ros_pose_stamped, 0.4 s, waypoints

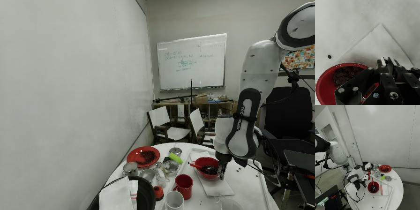R 460 -58 84, 2 1 -100, 10 99 1, 7. Camera 394 566 632, 56 -79 -24, -82 -56 -8
pose: {position: {x: 0.4604, y: -0.0582, z: 0.0837}, orientation: {x: 0.051, y: 0.999, z: 0.005, w: 0.012}}
gripper: {position: 0.0069}

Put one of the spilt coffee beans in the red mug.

pose: {position: {x: 0.5647, y: 0.0398, z: 0.1200}, orientation: {x: 0.095, y: 0.996, z: 0.000, w: -0.002}}
gripper: {position: 0.0003}
